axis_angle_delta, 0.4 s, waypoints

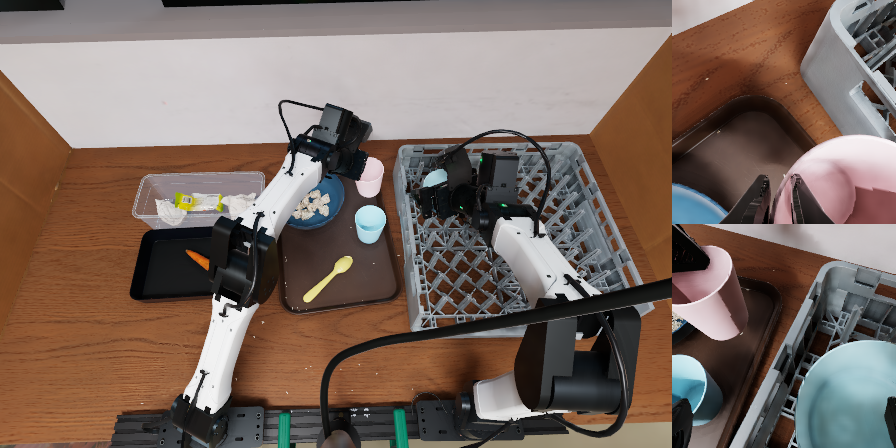R 447 -220 196, 72 35 -60, 41 -91 -5, 91. L 558 -64 148, 48 -46 -75, -56 -82 15, 10. Camera -13 2 849, 50 -1 -87, -3 -100 -1

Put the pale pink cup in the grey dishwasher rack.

right position: -2.7 6.9 1.2; rotation: -0.14 -0.52 0.84 21.6; gripper: 9.1
left position: -3.9 2.5 6.5; rotation: -0.95 -0.25 -0.21 12.8; gripper: 0.0
